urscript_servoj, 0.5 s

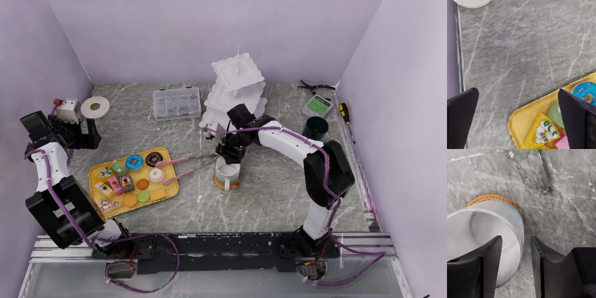R joints 35 103 76 -39 -24 -40, 298 -38 84, 8 54 -84, 99 -17 -2, 35. L joints 36 80 58 -23 33 28, 342 454 160, 80 -9 -59, -11 -99 1, 90. Camera -183 4 944, 52 -3 -86, -1 -100 2
servoj([0.6088, 1.7971, 1.3181, -0.6722, -0.4130, -0.7001]) # right
rq_move(156) # right
servoj([0.6274, 1.4044, 1.0208, -0.4004, 0.5716, 0.4820]) # left
rq_move(2) # left

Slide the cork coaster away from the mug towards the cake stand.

servoj([0.5796, 1.7174, 1.5041, -0.9220, -0.3697, -0.6040]) # right
rq_move(152) # right
